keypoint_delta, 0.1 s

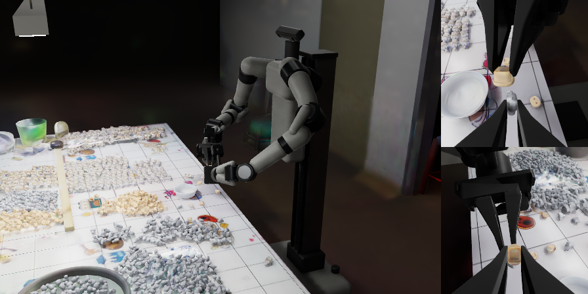R -40 685 1682, 5 32 -95, -100 1 -5, 12. L -31 720 1653, -24 42 87, 97 8 23, 9. Camera 825, 0 34 94, 100 0 0

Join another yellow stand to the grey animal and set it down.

R500500500488500499512499500 L498494502488500496506501500
